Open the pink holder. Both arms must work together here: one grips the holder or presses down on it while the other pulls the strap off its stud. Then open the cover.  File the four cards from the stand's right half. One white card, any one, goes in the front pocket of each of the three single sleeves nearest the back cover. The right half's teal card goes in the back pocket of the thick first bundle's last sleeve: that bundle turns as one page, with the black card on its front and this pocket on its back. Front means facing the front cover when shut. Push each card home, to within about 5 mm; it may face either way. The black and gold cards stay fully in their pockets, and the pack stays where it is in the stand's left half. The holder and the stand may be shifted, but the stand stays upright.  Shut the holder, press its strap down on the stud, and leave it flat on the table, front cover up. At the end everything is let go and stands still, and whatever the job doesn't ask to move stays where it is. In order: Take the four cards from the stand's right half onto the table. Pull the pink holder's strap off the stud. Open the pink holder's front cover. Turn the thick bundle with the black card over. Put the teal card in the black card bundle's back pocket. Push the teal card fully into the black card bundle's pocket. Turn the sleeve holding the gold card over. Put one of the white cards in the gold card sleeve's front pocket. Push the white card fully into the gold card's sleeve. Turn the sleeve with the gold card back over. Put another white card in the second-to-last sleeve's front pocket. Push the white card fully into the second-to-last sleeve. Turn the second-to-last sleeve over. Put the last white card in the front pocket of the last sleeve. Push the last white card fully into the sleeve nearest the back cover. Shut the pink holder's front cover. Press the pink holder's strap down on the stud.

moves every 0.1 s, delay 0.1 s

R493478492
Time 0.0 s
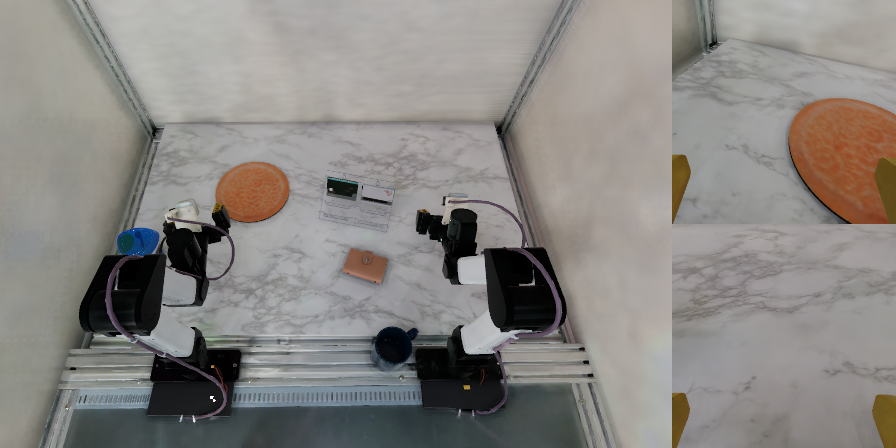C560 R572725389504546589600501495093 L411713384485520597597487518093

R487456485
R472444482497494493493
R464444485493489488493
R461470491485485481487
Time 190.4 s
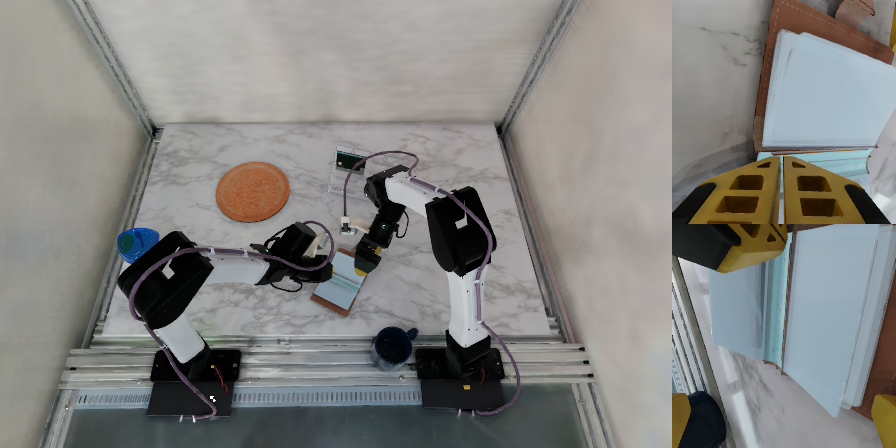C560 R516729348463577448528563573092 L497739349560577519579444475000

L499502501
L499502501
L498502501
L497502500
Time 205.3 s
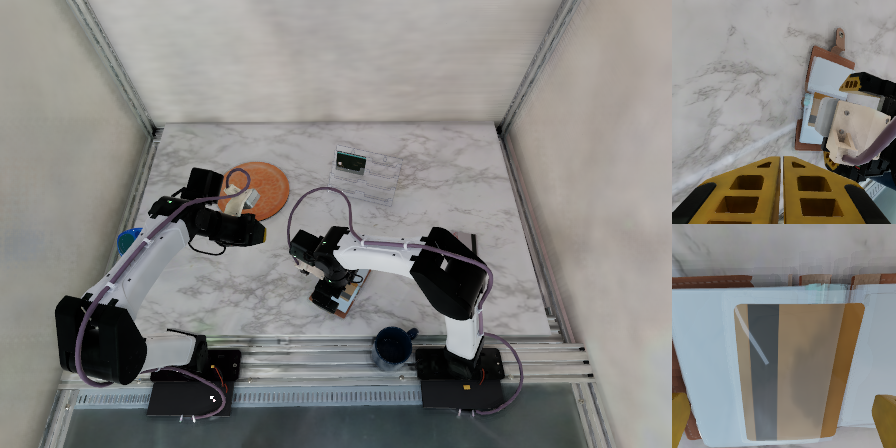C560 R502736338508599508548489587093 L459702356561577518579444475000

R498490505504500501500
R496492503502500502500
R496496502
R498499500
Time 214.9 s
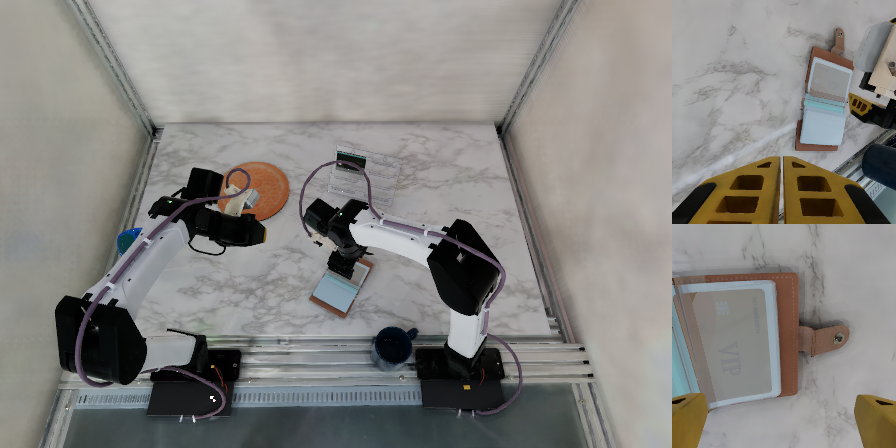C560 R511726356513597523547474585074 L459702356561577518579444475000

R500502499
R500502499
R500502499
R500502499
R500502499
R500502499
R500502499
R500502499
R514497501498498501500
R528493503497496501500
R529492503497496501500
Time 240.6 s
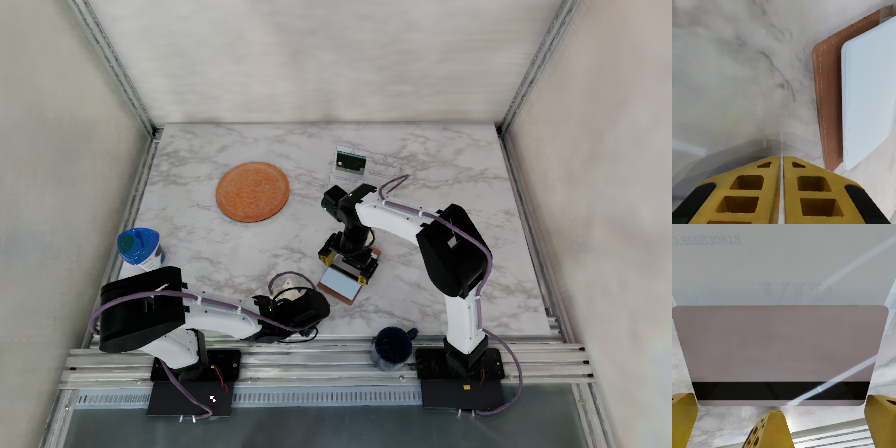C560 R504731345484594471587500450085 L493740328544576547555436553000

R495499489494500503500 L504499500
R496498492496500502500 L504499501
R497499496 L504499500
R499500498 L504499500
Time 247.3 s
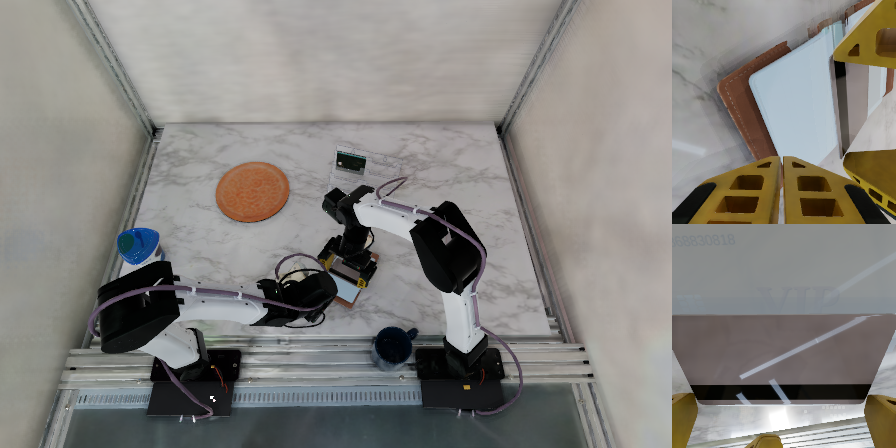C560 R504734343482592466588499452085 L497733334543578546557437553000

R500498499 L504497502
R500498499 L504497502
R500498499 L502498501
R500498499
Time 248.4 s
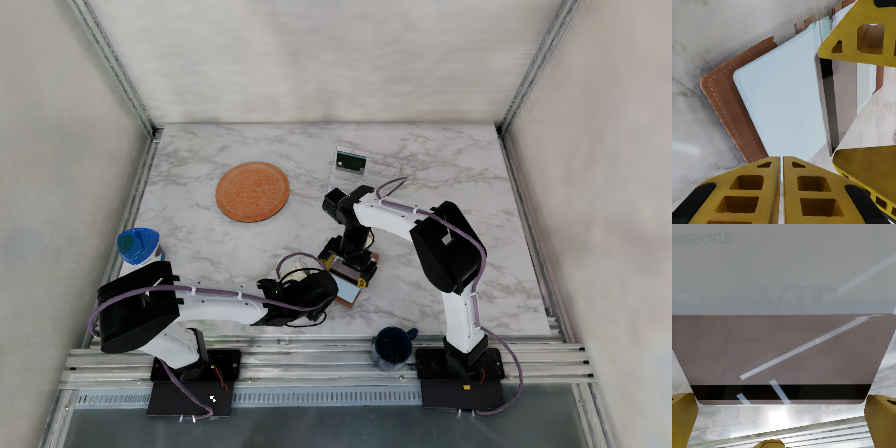C560 R504734343482592465588499452085 L498732334545576546556436552000

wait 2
R502492504506499497500
R504486507511498494500
R508482514518498491500
R508477519524498490500
R505479518520499493500
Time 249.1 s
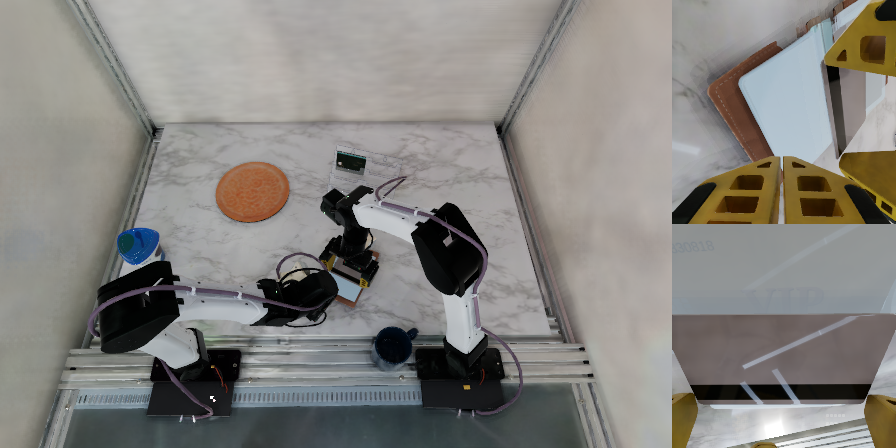C560 R506733344489595471588496453085 L498732334545576546556436552000

R503485515514500496500
R501491512509501498500
R500493509506500499500
R498493508506500500500
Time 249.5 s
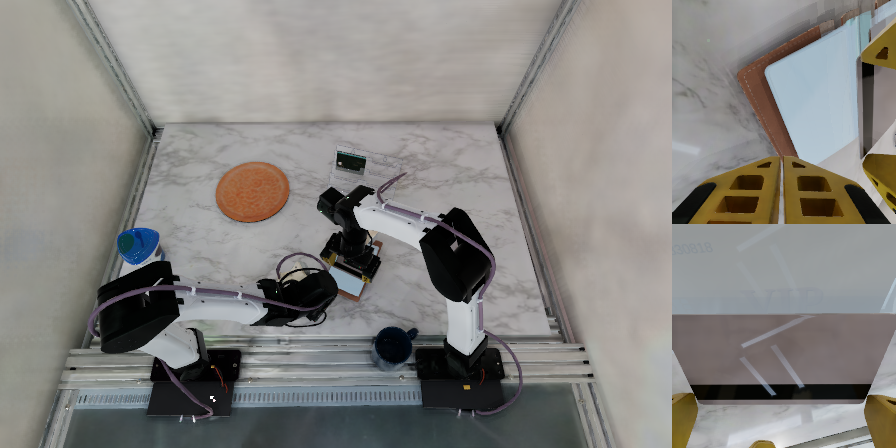C560 R507730346494598481588496453085 L498732334545576546556436552000

R498492507505500500500
R497493507505500501500
R496493505504499502500
R497495503503499502500
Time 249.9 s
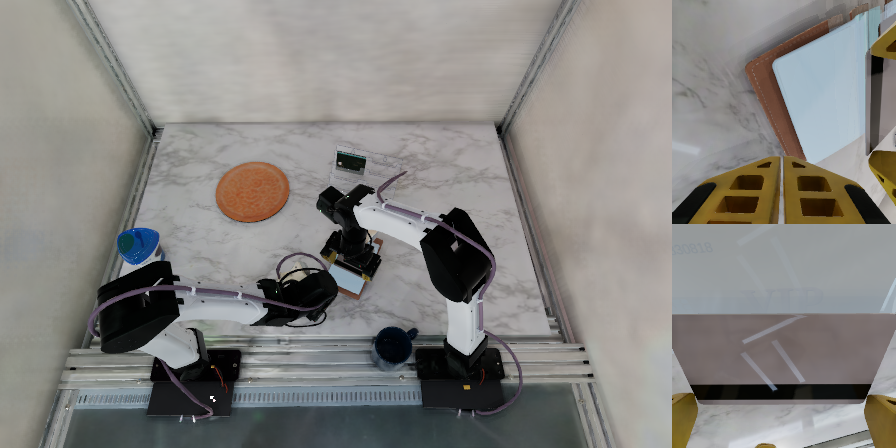C560 R508729347495599484588497453085 L498732334545576546556436552000

R498497502
R498500502
R498501501
R498501501
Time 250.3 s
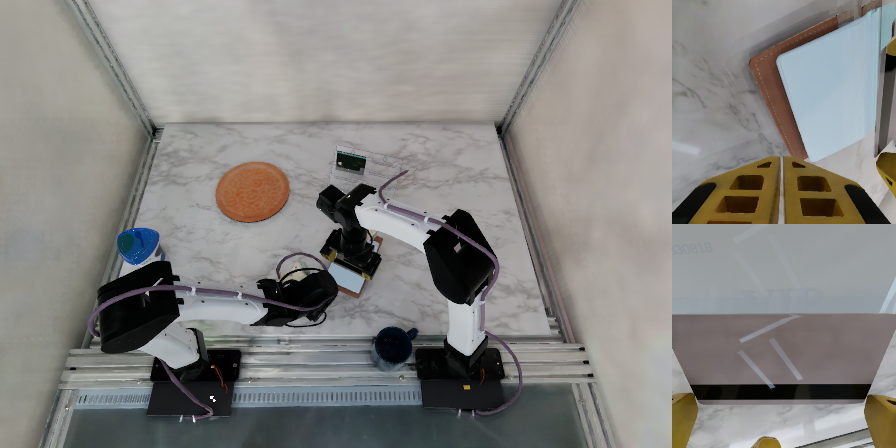C560 R507728348494599485588498453085 L498732334545576546556436552000

R498501501
R498501501
R498501501
R498501501
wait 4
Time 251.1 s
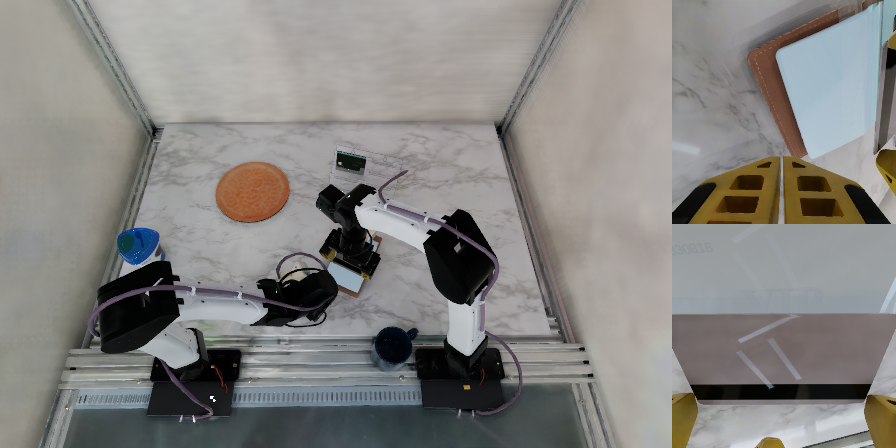C560 R507728348493599486588499453085 L498732334545576546556436552000

hold
R501506499496500501500
R501512499493500503500
R500516499491500504500
R500519498490500504500
R502522497489501502500
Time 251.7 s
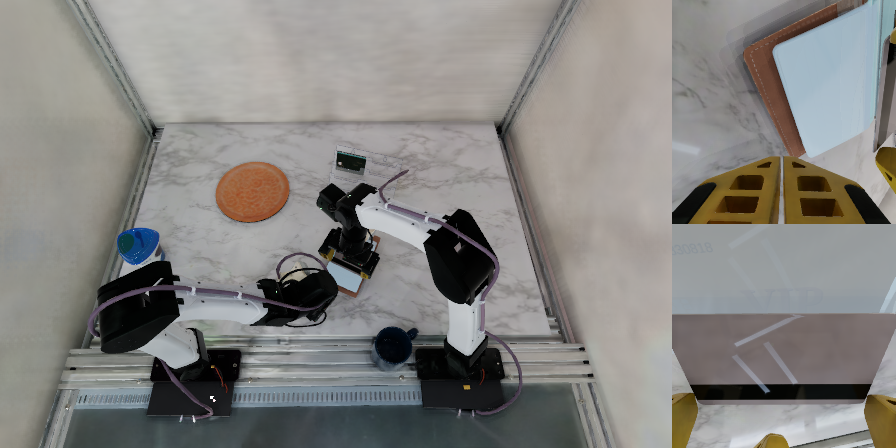C560 R506728348490598485589502454085 L498732334545576546556436552000

R503525496489501501500
R503525495489500501500
R504524495490500501500
R504524494490501501500
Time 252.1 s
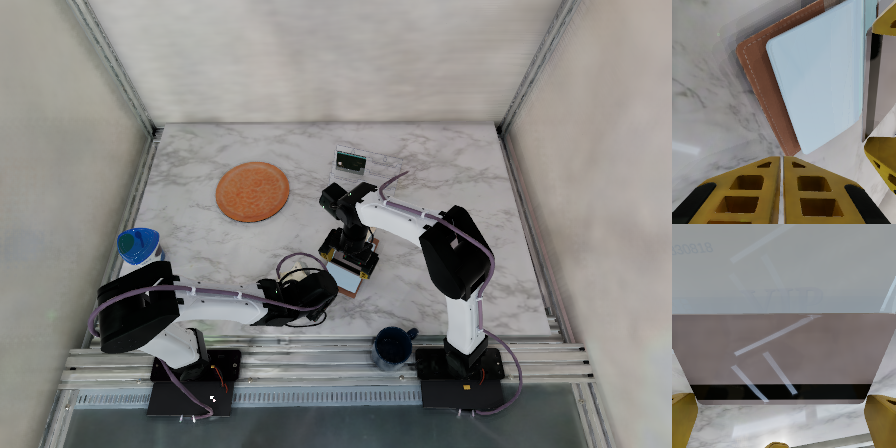C560 R506730349487597480589502454085 L498732334545576546556435552000

R505521494491501500500
R506520493492501499500
R506518493492501498500
R506518493492501498500
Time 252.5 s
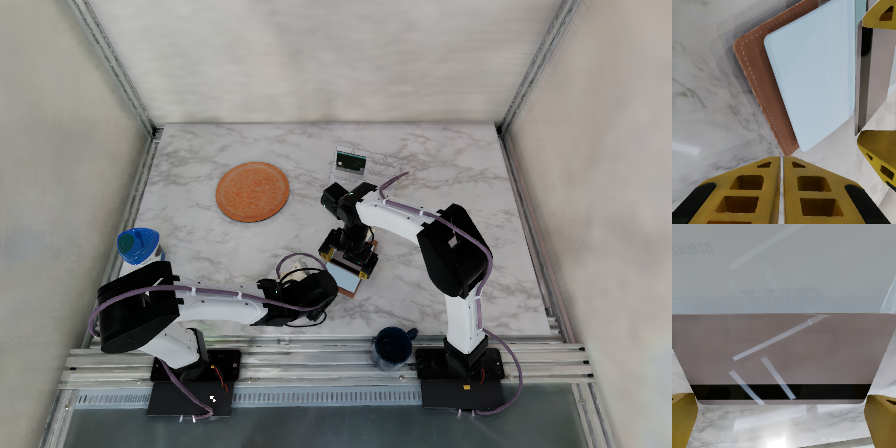C560 R505732349485597479589503454085 L498732334545576546556435552000

R506517493492501498500
R507517493493501498500
R506514493494501498500
R504509495496500499500
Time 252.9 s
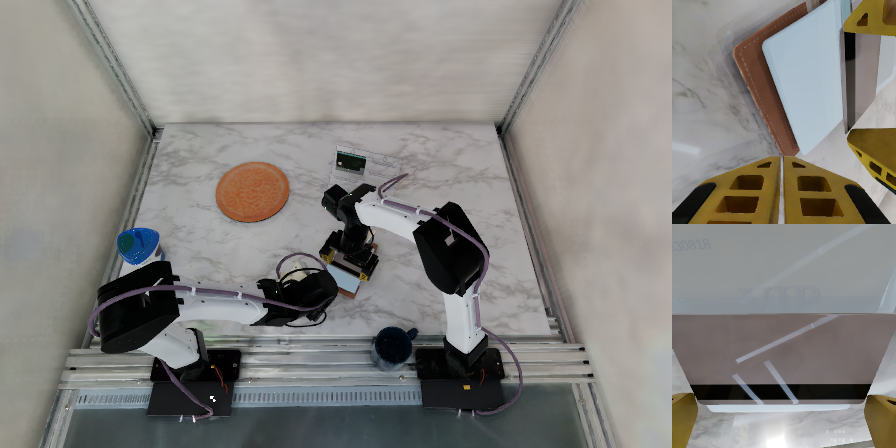C560 R506735348486596475589501453085 L498732334545576546556435552000

R502504497
R502504497
R502504497
R502504497
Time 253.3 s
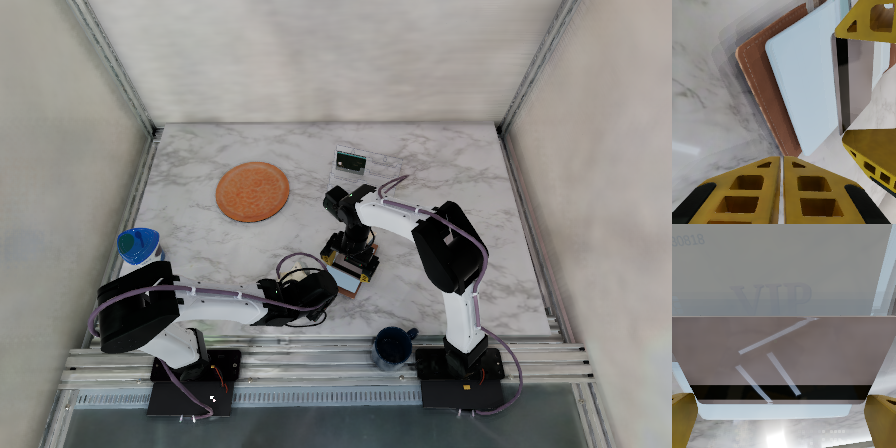C560 R506735348486595474588500453085 L498732334545576546556435552000

R502503497
R502502498
R503502499
R503502499
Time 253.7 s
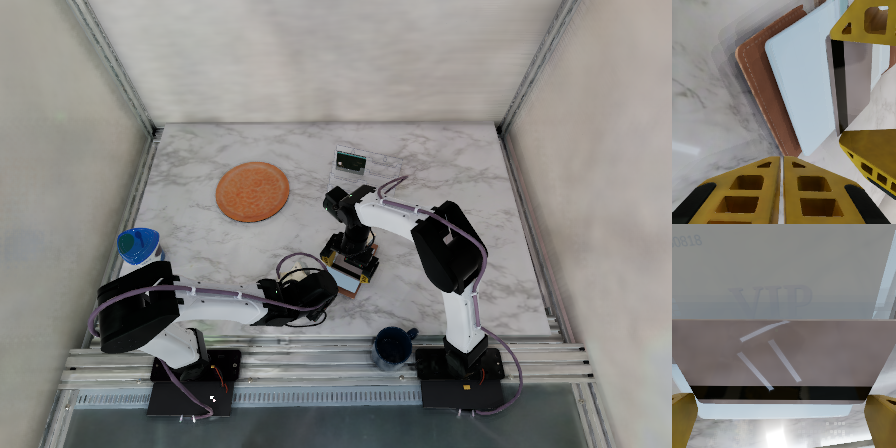C560 R506736347485595473589500454085 L498732334545576546556435552000

R503501500
R503501500
R503500500
R503500500
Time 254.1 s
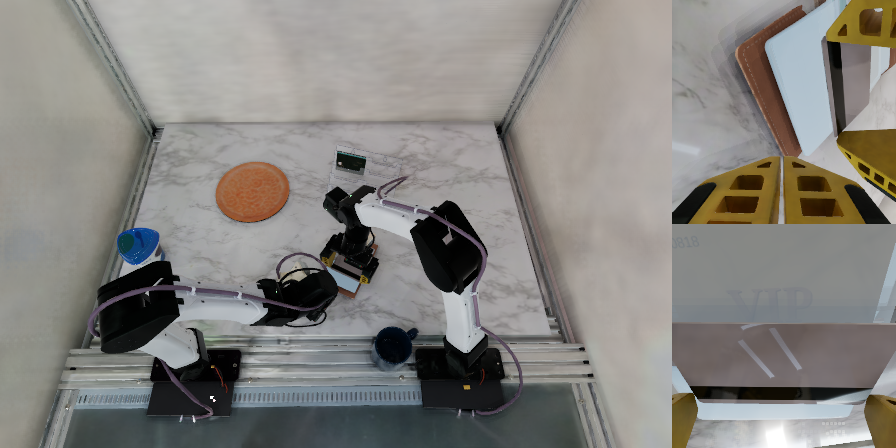C560 R506736347485595472589500454085 L498732334545576546556435552000

R503500500
R502500500
R502500500
R503500500
R502500500
R502500500
R502500500
R502500500 L497502492499499500500
R502500500 L493504484499498500500
L490510481499497499500
L486518479499497500500
L486520486498497501500
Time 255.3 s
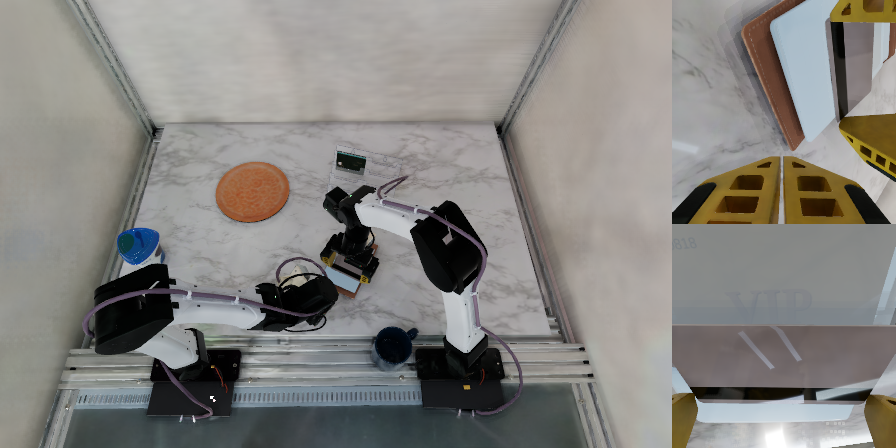C560 R506736347486595473589500454085 L497732331545576547556435552000

R500499497 L493512494499497499500
R498497494 L499505499500497497500
R496497491 L500504499500498497500
R495497490 L499505498
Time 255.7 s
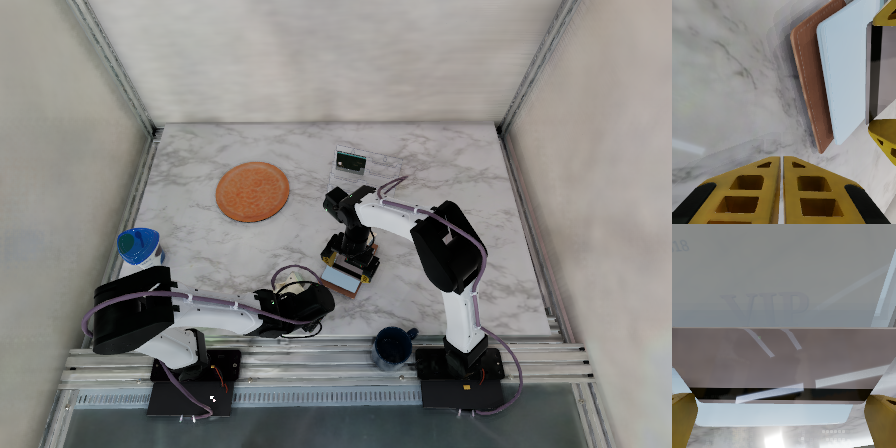C560 R507736348487596474589500454085 L495735329543577547556436553000

R494497487 L498506497
R493497486 L498505497
R493496487 L499503498
R491493489499503502500
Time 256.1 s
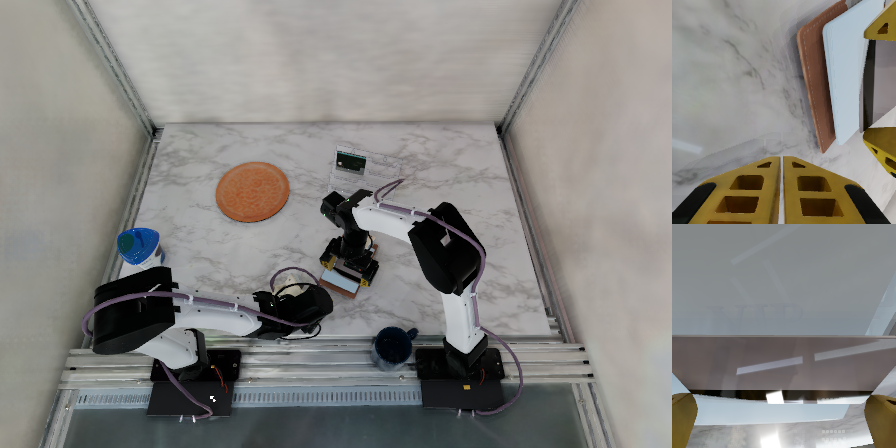C560 R506737345489596473589498455085 L494736328544576547554435554000

R491493489499502503500
R490492488499502503500
R489492486499501504500
R489492486498501504500 L499502500
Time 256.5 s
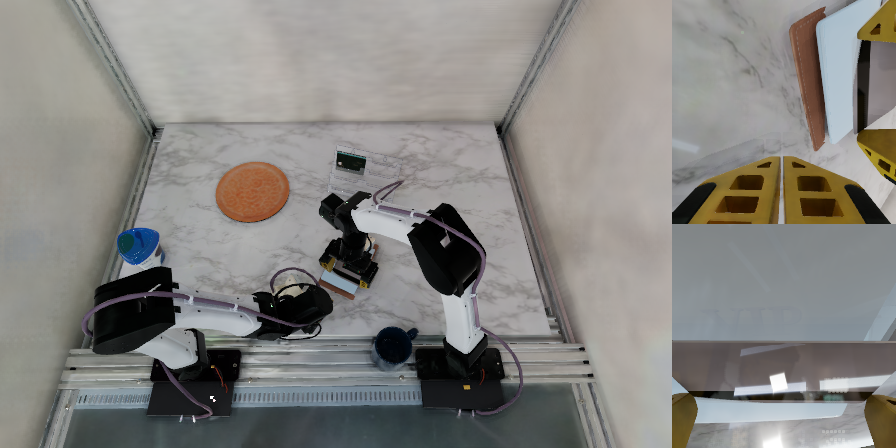C560 R506738344490596474588497453085 L495736328545576547553435554000

R490492488498500504500 L499502500
R490492490498500505500
R490492491498500505500
R490492491498500505500
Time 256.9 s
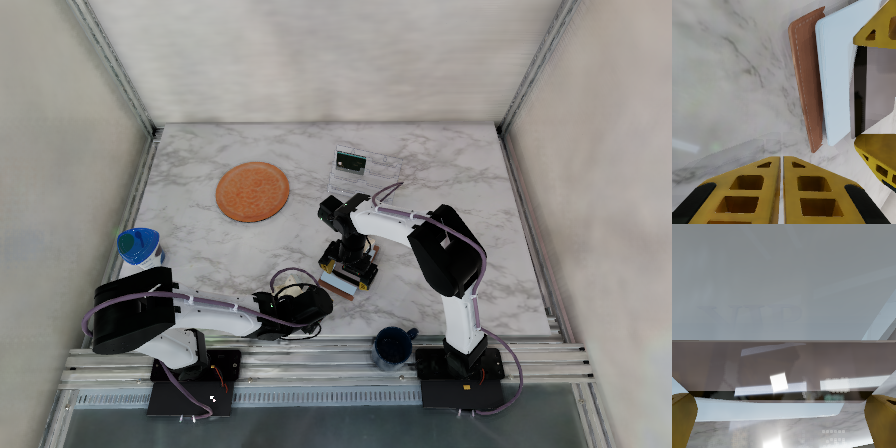C560 R506738343490596474588496453085 L495736328545576547553435554000

R490492491498500505500
R491493492499500504500
R491493495499500505500
R493493499499501505500
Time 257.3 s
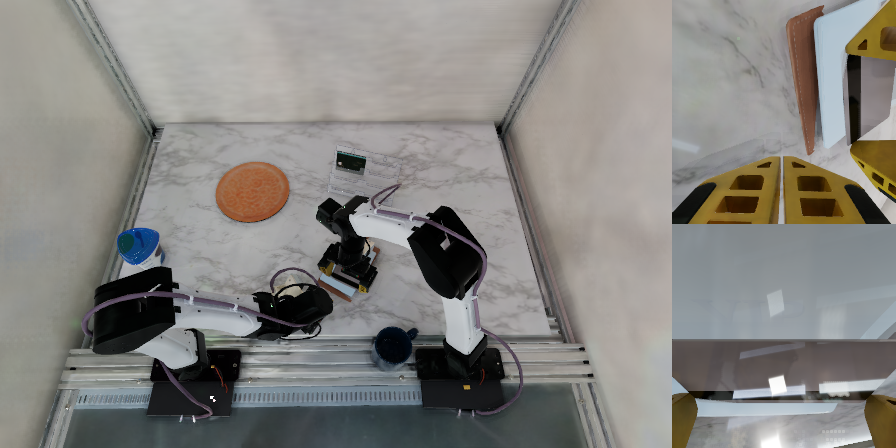C560 R505737341491596473589496454085 L495736328545576547553435554000

R494493502500501504500
R495493504501501504500
R496494505502501503500
R496494505502501503500
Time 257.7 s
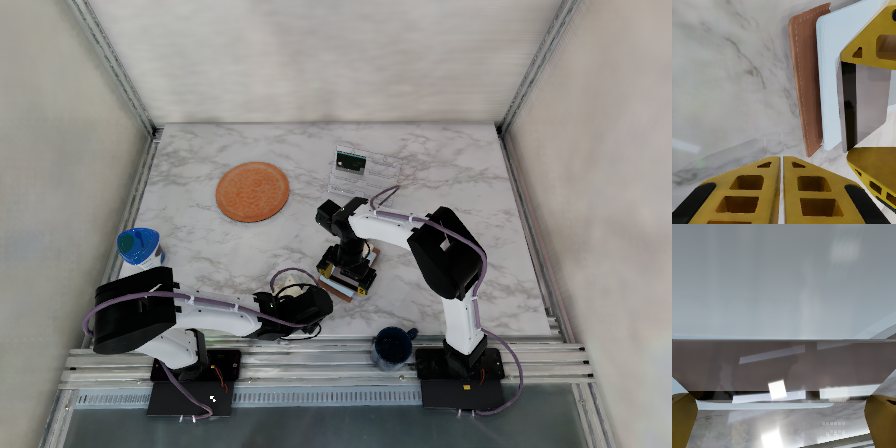C560 R504737340489595471588496453085 L495736328544576547554435554000

R497495506502501502500
R497496505
R497498505
R497498504
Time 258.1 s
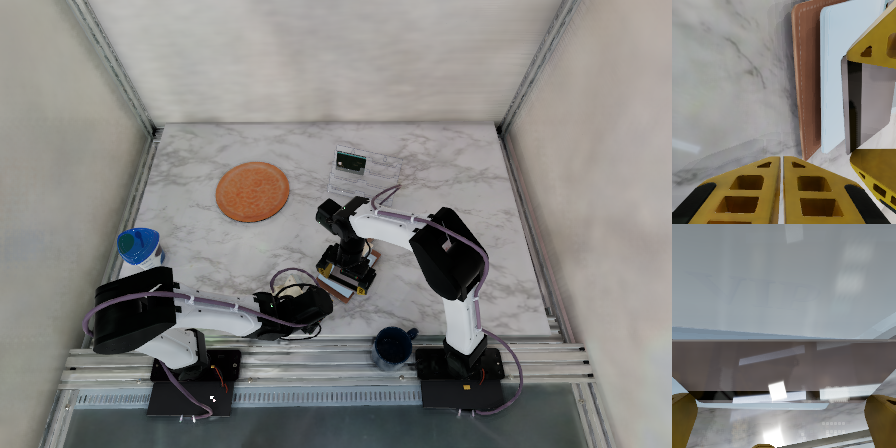C560 R504736340488595471588497453085 L495736328544576547554435554000

R497498504
R497498504
R497498504
R497498504
R498499503
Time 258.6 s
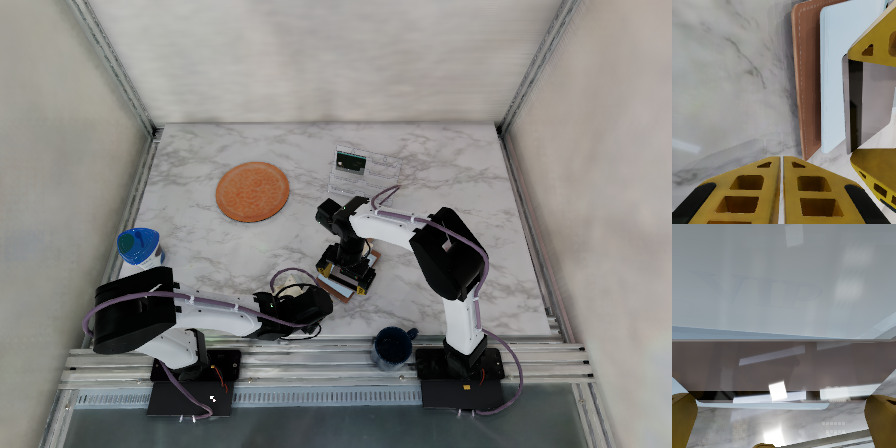C560 R504736340488595472588497453085 L495736328544576547554435554000

R499500502
hold
hold
hold
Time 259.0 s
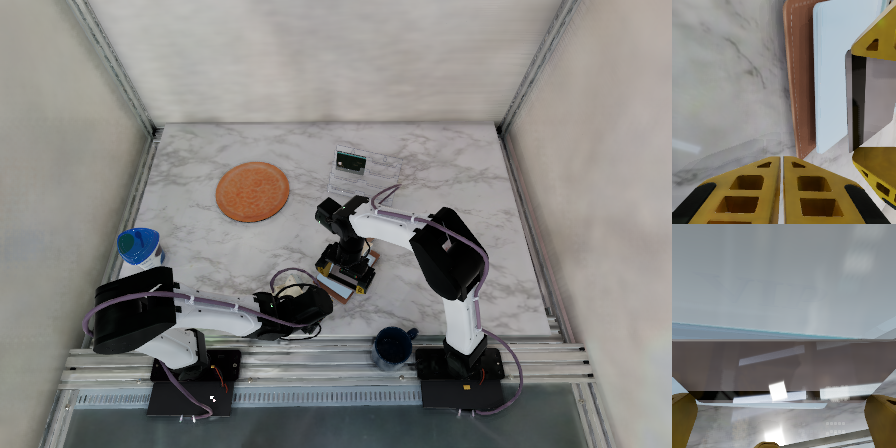C560 R503736340487595472588498453085 L495736328544576547554435554000

hold
R499500501501499501490
hold
R499500501501499500504
hold
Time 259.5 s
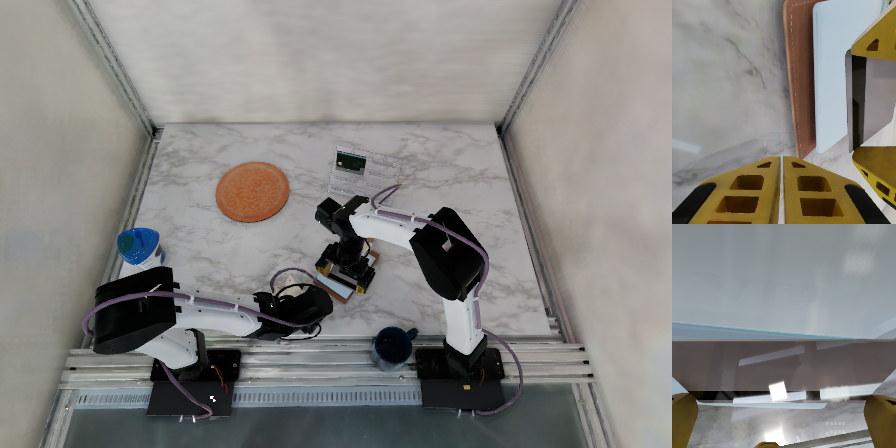C560 R503736340487595472588498453084 L495736328544576547554435554000

hold
R500500502501500500514
hold
hold
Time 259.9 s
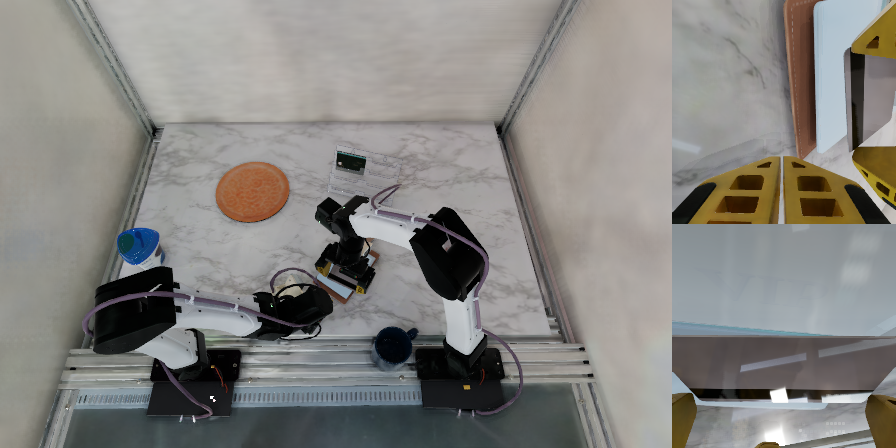C560 R503736340487595472588498453089 L495736328544576547554435554000

R501500501500500500493
R501500500500500500493
hold
hold
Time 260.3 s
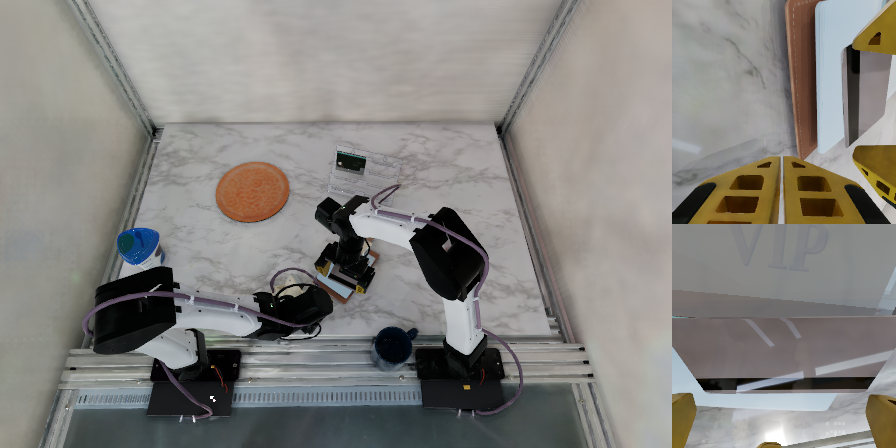C560 R503736341487595473588499453086 L495736328544576547554435554000

hold
hold
R501501499500500500507
R501501499499500500507
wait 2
